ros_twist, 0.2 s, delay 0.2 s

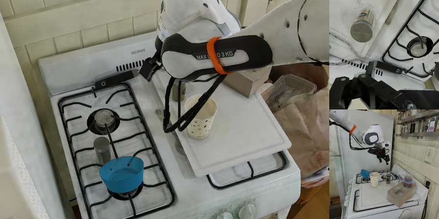R 593 124 246, 29 7 -95, -26 97 -1, 87. Camera -99 554 1116, 52 -33 -79, -54 -84 0

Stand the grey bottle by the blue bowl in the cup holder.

twist: {linear: {x: -0.018, y: 0.091, z: -0.027}, angular: {x: 0.00, y: 0.00, z: 0.00}}
gripper: {position: 0.087}
